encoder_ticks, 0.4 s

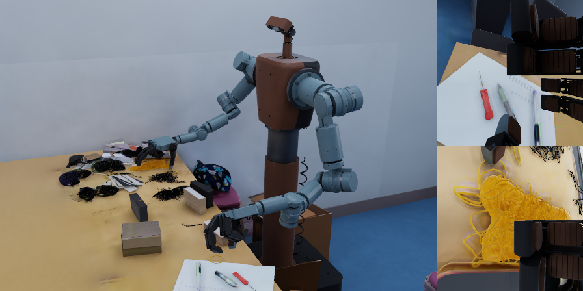R joints 118 -59 -126 -58 46 -15 -5, 503 -337 20, 2 12 -99, -97 26 1, 141, tips -82 -46 123, -124 -203 93, -99 -215 89, -14 -81 61, 5 -92 53. L joints -82 -76 -123 85 -115 -26 -47, 501 597 106, 2 44 -90, 88 41 22, 47, tips -74 75 107, -79 132 114, -56 144 113, -12 83 61, 8 91 52. Camera 937 1743 893, -32 -88 -34, -94 34 0
3391,1381,611,1383,2566,1880,1995,141,-82,-46,123,-124,-203,93,-99,-215,89,-14,-81,61,5,-92,53,1112,1178,653,3010,735,1750,1514,47,-74,75,107,-79,132,114,-56,144,113,-12,83,61,8,91,52

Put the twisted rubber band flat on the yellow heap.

3359,1391,630,1354,2573,1884,1981,145,-82,-46,123,-124,-203,93,-99,-215,89,-14,-81,60,5,-92,54,1112,1178,653,3010,735,1750,1514,48,-73,76,106,-79,131,114,-56,144,113,-12,82,61,8,91,52
